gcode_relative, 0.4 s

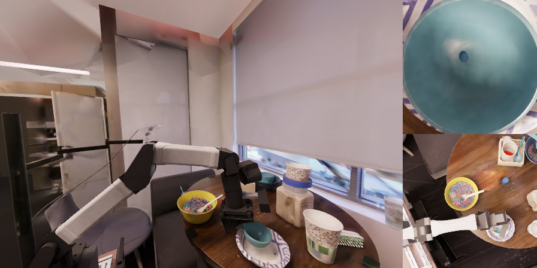R 475 -123 49, 19 -8 -98, -71 -70 -8, 18. Camera 216 -459 401, 44 90 -7, 90 -44 -2

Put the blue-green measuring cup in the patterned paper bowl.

G91 G1 X0.8 Y-0.7 Z-10.7 A-0.1 B-0.2 C0.0 S0.0
